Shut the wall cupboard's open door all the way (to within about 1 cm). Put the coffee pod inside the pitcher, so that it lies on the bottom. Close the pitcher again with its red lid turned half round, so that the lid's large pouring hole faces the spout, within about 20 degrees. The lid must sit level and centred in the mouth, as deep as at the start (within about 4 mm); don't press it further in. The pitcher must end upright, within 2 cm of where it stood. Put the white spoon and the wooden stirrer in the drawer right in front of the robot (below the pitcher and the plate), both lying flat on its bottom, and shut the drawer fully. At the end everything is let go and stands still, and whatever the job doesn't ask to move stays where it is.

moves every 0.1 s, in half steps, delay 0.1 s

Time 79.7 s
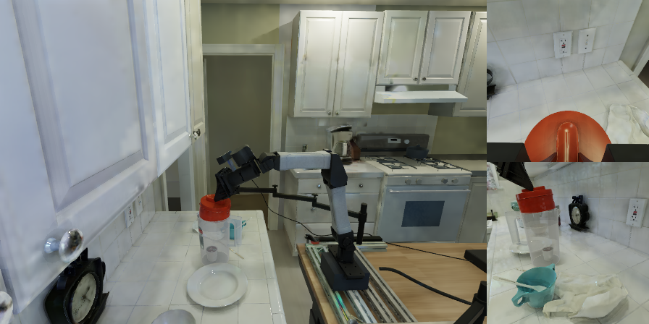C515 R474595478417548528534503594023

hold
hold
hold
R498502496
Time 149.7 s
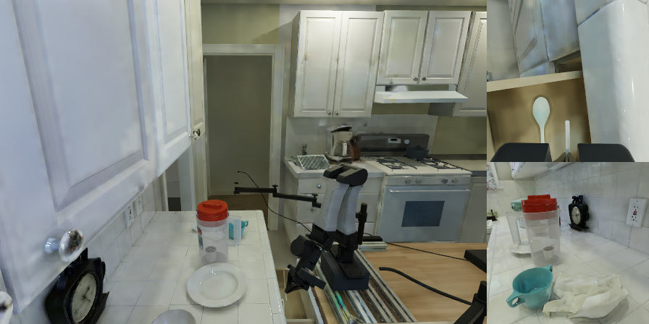C515 R541681448451582472413453517002

R461518486490496521500
R464514487490496521500
R467508488490496521500
R469506489489496519500
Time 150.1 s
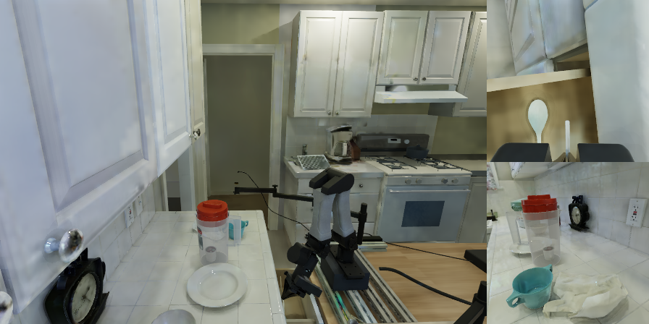C515 R539688448449581472414452516002

R473502487491496518500
R474502489491496518500
R473502487491496518500
R473502487491498518500
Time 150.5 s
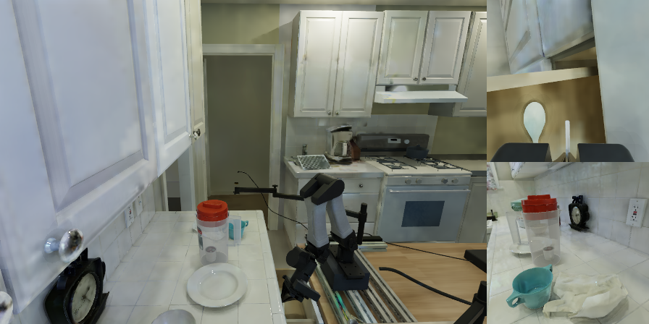C515 R537692448446579471416449516002

R470500486491498518500
R466498486491498518500
R463498485492498520500
R459500485492498520500
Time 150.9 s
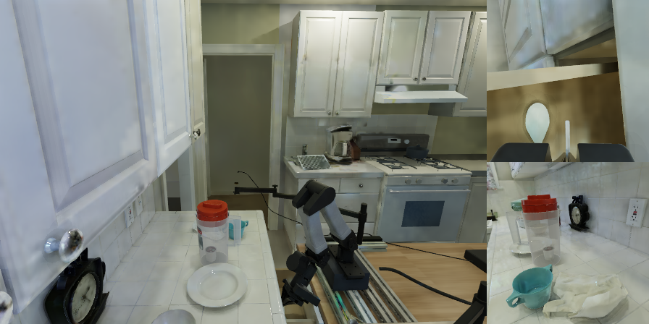C515 R537697449445579471416448516002

R460502484492498520500
R461504486492498520500
R461504486492498520500
R464502487493498517500
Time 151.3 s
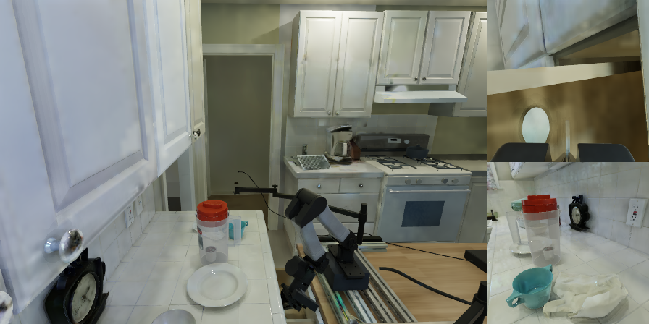C515 R535702448444577471417446516002

R464494487493498517500
R469490487492498515500
R475492490493498513500
R480498492494498510500
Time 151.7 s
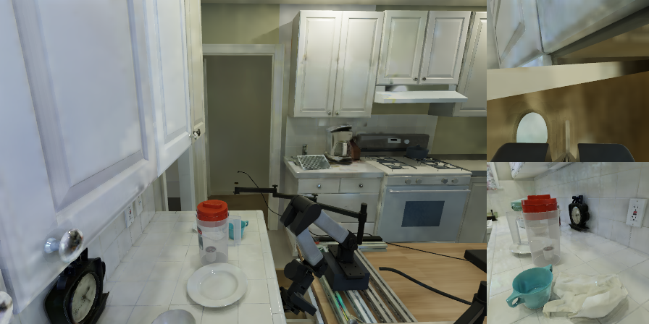C515 R533705448442576470419444516002

R483500493496498509500
R485500492496498509500
R484494490496498509500
R484488490496498509500
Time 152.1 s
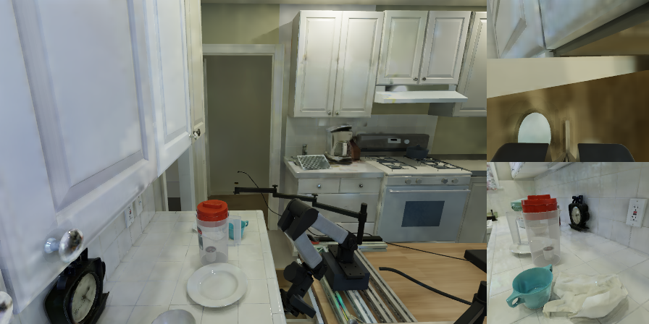C515 R533708449442576471419444516002

R484484490496498509500
R484484490496498509500
R484484490496498509500
R484484490493498508514
R486486491495498507512
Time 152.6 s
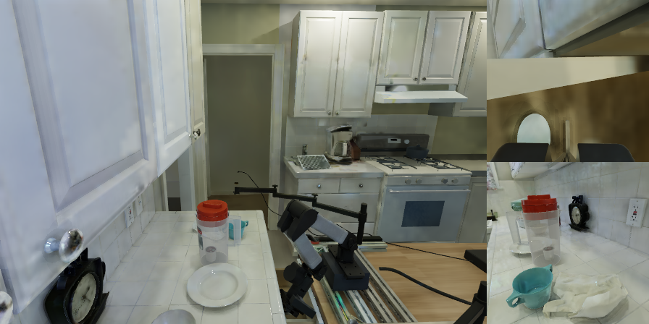C515 R532708448441575471419443516004

R490488494496498506508
R493492495
R498496496
hold
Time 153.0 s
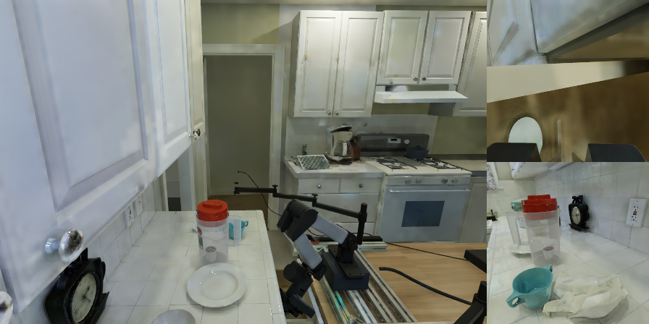C515 R531706448439573469421441517012

hold
hold
hold
hold
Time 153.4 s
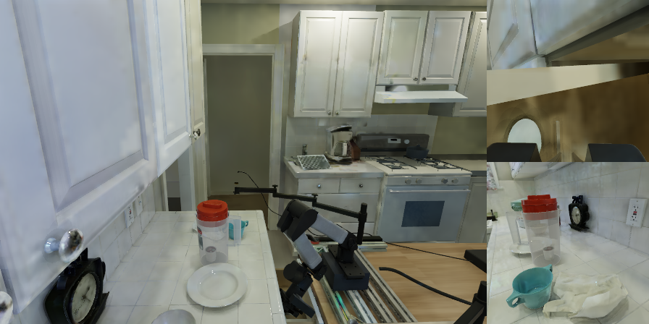C515 R530706447439573469421441517012

hold
R521482505502502495500
R539462509504504491500
R550440510505504488500
R555430510505504488500
R550446510509506486495
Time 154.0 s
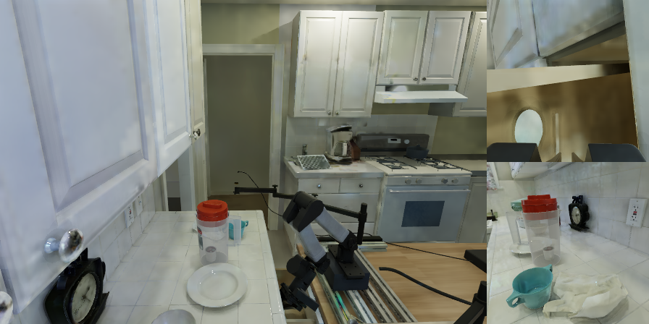C515 R534698448439573468421441516012

R553466516511508483495
R553488520516508478495
R553494524518510477500
R552496527517510476500
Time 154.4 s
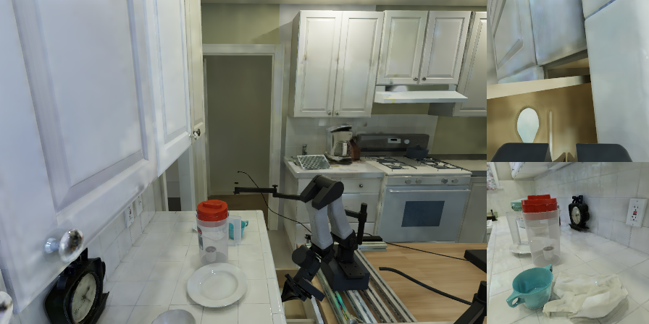C515 R537688446440573468421441515001

R552496527518510477500
R552496527518510477500
R551498525519510477500
R549496525519510477500
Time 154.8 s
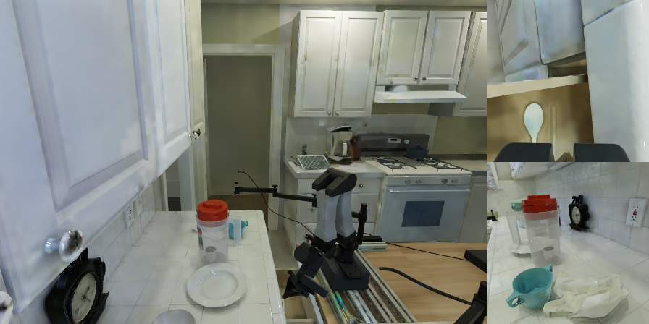C515 R540684446443577471418444514000

R543492523519510479500
R537486519517510480500
R533480517516510483500
R533478517516510483500
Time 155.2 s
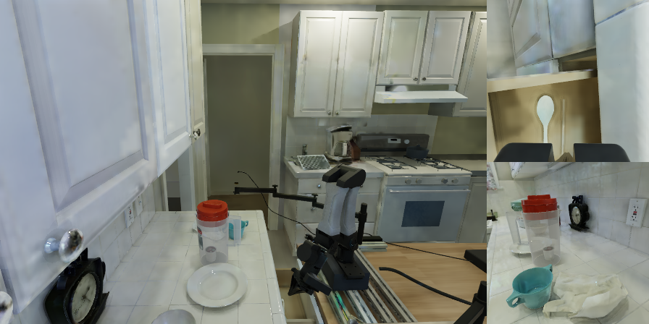C515 R545682447448582476415449512000

R533476517518510482500
R536476517518510482500
R537472519519510481500
R540470520519512481500
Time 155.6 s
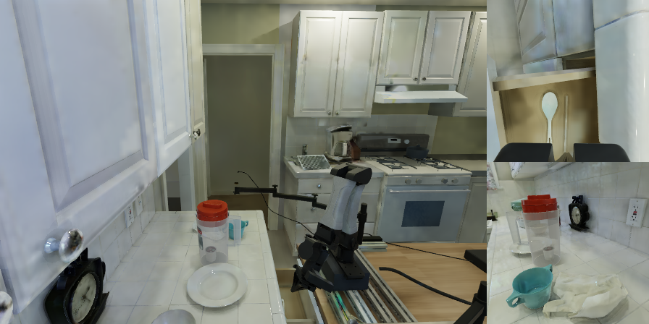C515 R547677446452585479412453512000

R540468520519512481500
R544468520519512481500
R549468522521512480500
R559470523521512476500
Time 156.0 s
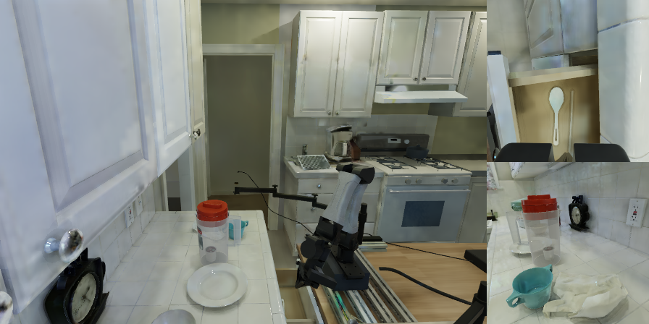C515 R551673446458589485409459511000

R566472523519514472500
R584482524520516465500
R600492523521516458500
R581496521517514467500
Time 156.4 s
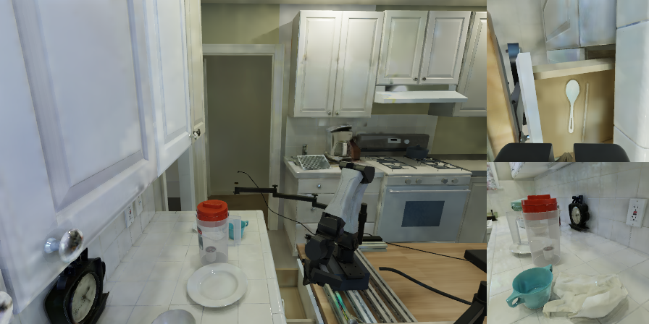C515 R559670446469595492405470511000

R574502516513512469500
R566506506510510472500
R549520495506506477500
R534534487502504483500
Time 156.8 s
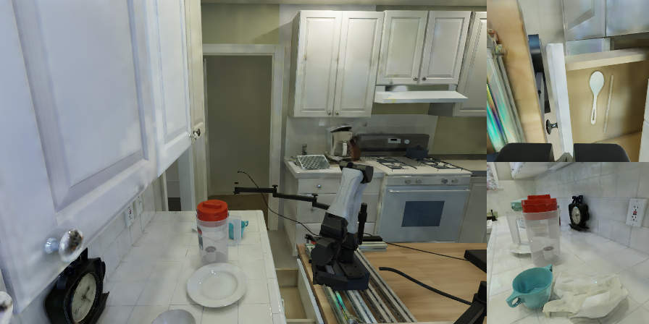C515 R568671447481598497403481513000

R516550487499504489500
R502562483495502496500
R503572492496502497500
R507574501498502496500
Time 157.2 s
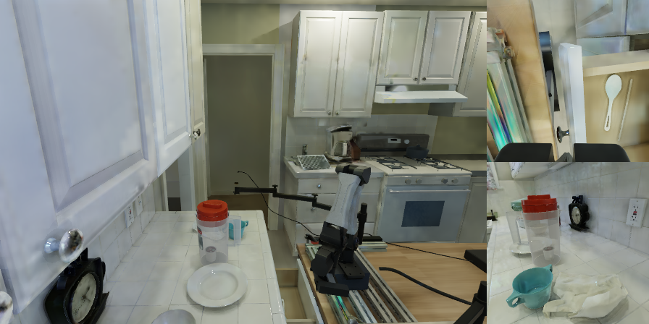C515 R571678446488599499402488513000

R504556503501500497500
R497538504502500499500
R487520500
R484512504
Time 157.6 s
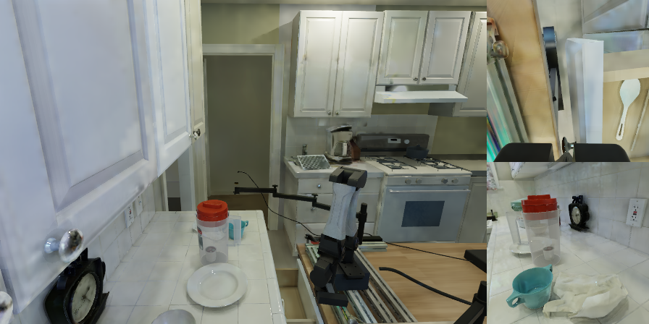C515 R572687448491600501401491513000

R481506503
R480506501501498502500
R474504498501498506500
R465502493501498511500
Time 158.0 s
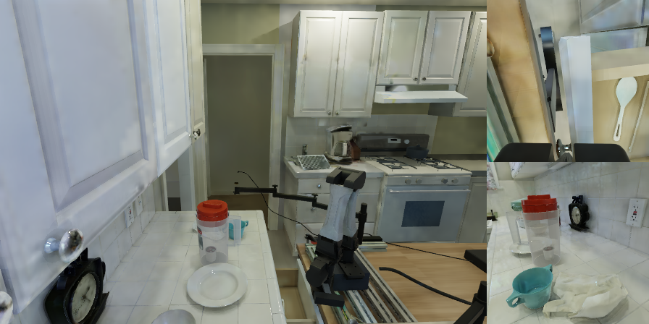C515 R570688449490600501401490514000

R455500492499498516500
R443500489499500521500
R431498488499500528500
R419498487499500534500
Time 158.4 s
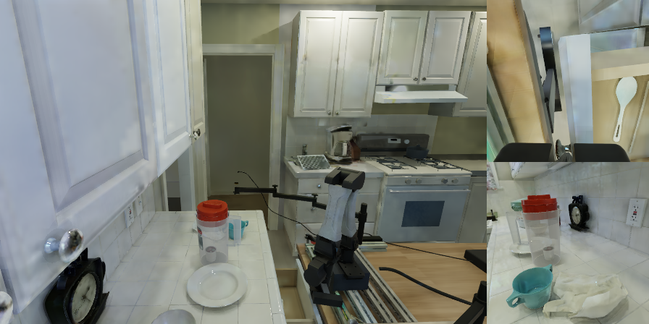C515 R568688449489599501402489514000

R416498485500500543500
R416498485498500548500
R418498484496500549500
R424498483494500550500
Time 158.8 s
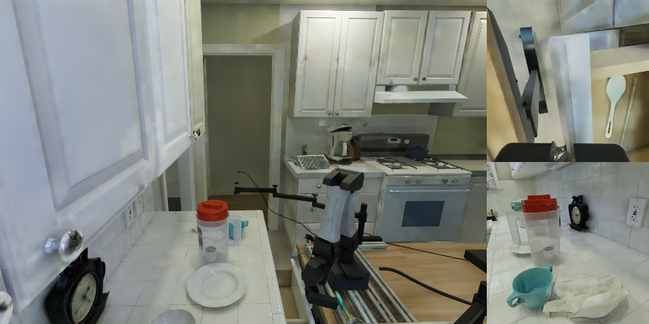C515 R561689449477597502404477514000

R426498482496500549500
R426498484496500549500
R427498486497500547500
R427496486498500544500
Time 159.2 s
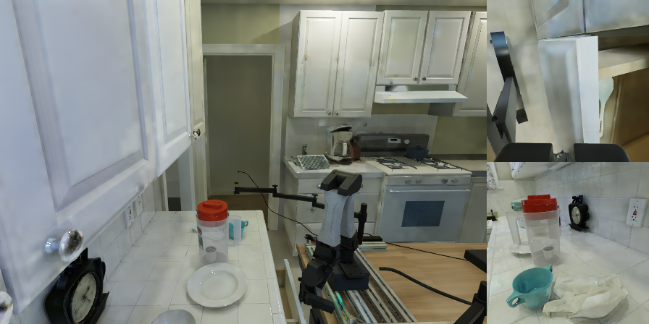C515 R554691448461592500409461514000

R426494484498500544500
R424490483496500545500
R426490482496500545500
R426488484496502545500
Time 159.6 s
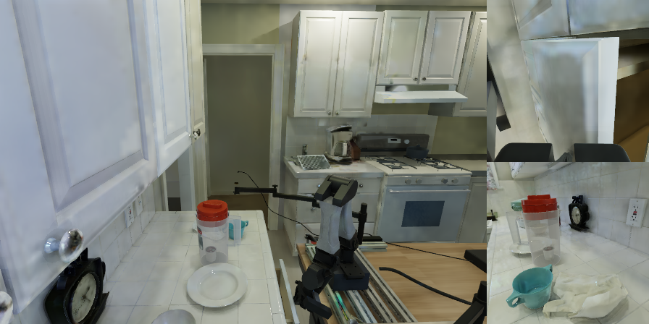C515 R548693448449586500414450512000

R426486484495502543500
R427486486495502543500
R431488488496502540500
R435490491497502538500
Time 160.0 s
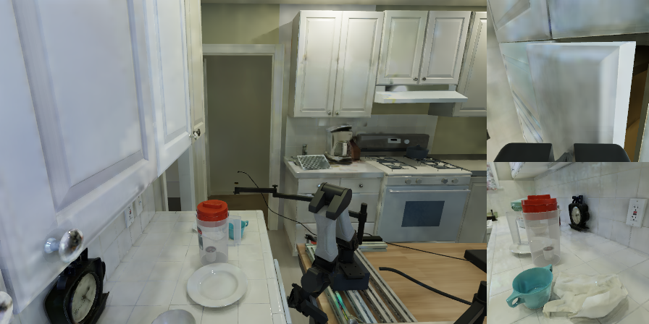C515 R542695447438579500422439511000

R446486492498504530500
R449486493498504526500
R449486493499504521500
R452488493500504518500
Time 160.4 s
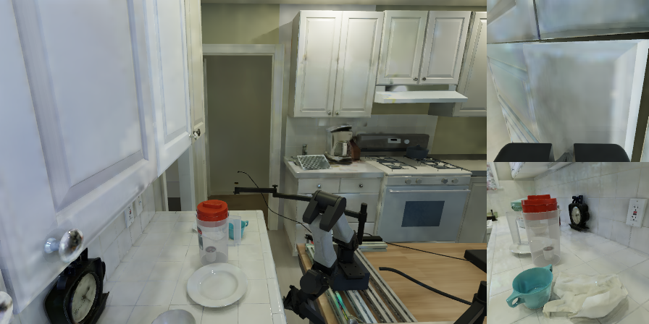C515 R538697447432574499427433511000

R452488493499504516500
R457490495500504513500
R463490494500504513500
R464492496499504512500
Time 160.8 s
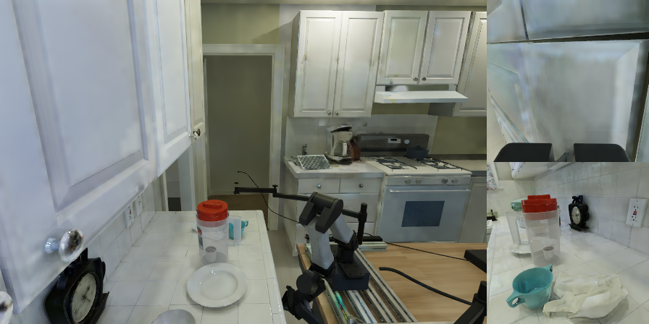C515 R534697447430572500429431511000

R463494499499504512500
R467494497499504512500
R471494497498504510500
R479494498500504509500
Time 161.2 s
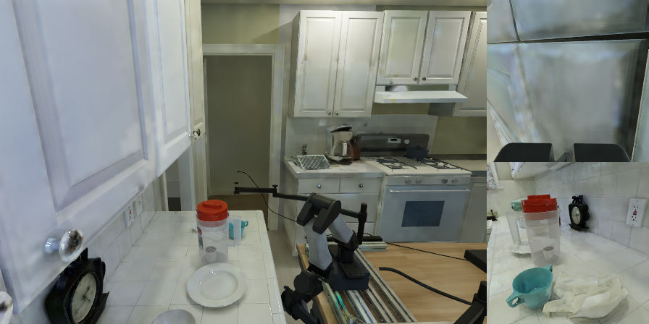C515 R531697447429570500430429511000

R483494498499504507500
R483494498499504507500
R483494498499504507500
R483494498499504507500
R485494497499504507500
R485494497499504507500
R485492497499504507500
R485492497499504507500
R485492497499504507500
R485492497499504507500
R485492497499504507500
R510492497497500504500
R537492497496496500500
R566492502497494495500
R593494511503492487500
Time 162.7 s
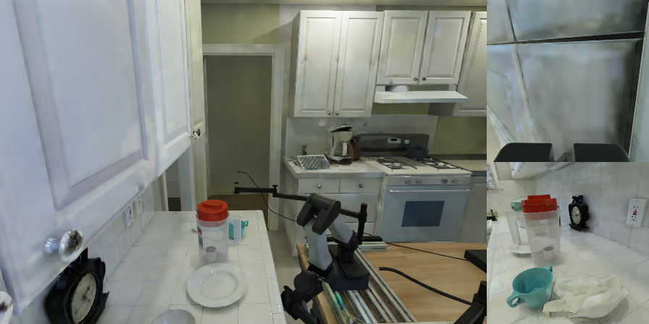C515 R532696447428569499431429512000

R581496513503494487500
R565480516503498487540
R555468519504502487540
R550458519506502486540
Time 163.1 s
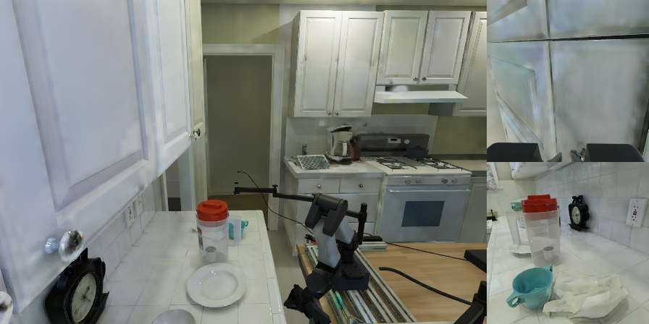C515 R542695448431573496427432507022

R550464524510504484540
R551476534515506481526
R555482541517506480512
R555482541516506478500
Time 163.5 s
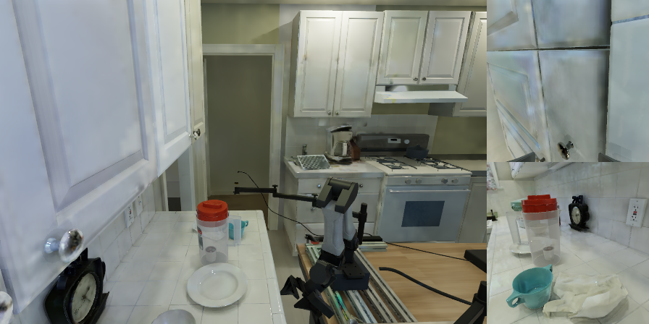C515 R543686445431572494428431510075

R552480541517506480500
R552480541517506480500
R550480537517506480500
R547478534515506481500
